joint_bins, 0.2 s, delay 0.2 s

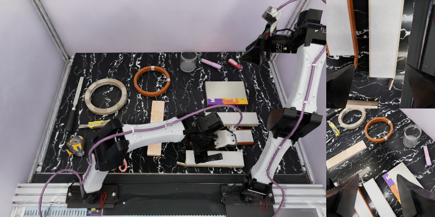R joints -16 118 146 -89 -65 -49, 416 -271 366, 44 82 -36, 84 -52 -15, 62. L joints -69 117 96 -42 9 17, 156 -137 93, 2 -47 -88, -100 -3 -1, 87. Camera -174 7 949, 52 2 -85, 1 -100 -2

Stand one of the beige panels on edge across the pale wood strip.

128 128 128 128 128 128 182 127 128 125 132 128 128 255
